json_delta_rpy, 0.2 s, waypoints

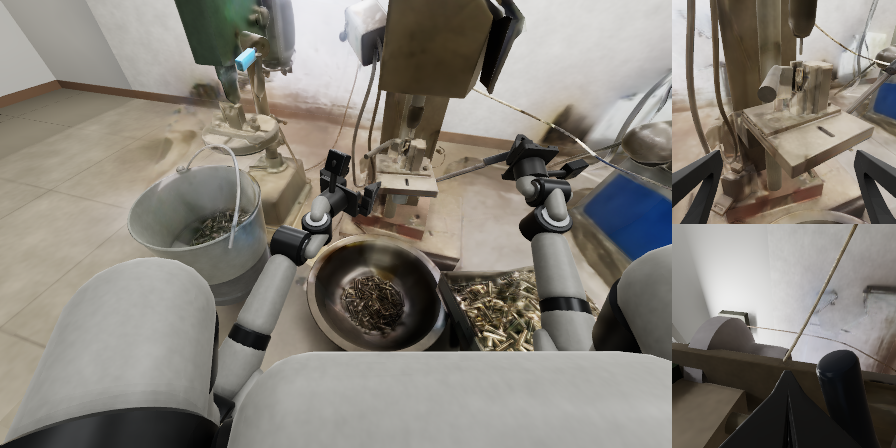R 638 -390 582, 95 -17 26, 25 -5 -97, 0. L 564 -5 516, 77 -64 1, -64 -77 1, 89. Base. Camera 65 60 876, 70 -1 -72, 0 -100 1

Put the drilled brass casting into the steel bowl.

{"right": {"position": {"x": -10.9, "y": 33.0, "z": 22.7}}, "left": {"position": {"x": -0.6, "y": 0.8, "z": -0.4}}}
